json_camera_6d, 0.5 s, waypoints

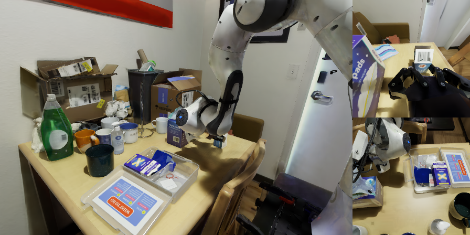R 226 113 940, 60 33 73, 70 24 -68, 51. Camera 451, 5 -94 -32
{"arm": {"position": [0.226, 0.113, 0.940], "rotation": [0.396, -0.914, 0.089, 0.696, 0.235, -0.678], "gripper": 0.051}}

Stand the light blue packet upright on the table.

{"arm": {"position": [0.229, 0.122, 0.948], "rotation": [0.402, -0.914, 0.056, 0.697, 0.266, -0.666], "gripper": 0.083}}
